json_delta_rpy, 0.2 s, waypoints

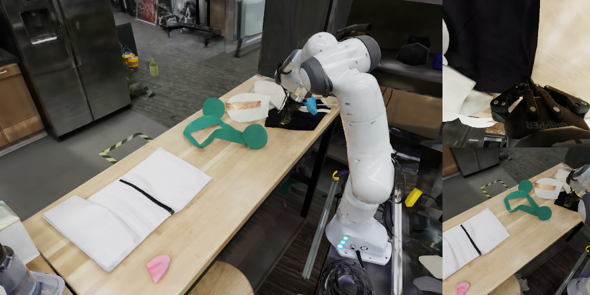R 388 -429 22, 31 8 -95, -28 96 -1, 9. Camera 132 776 838, 34 -70 -63, -90 -44 1

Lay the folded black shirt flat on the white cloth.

{"arm": {"position": {"x": -25.4, "y": 58.5, "z": 12.9}, "rotation": {"roll": 1.2, "pitch": 0.2, "yaw": -0.2}, "grip": 0.00}}
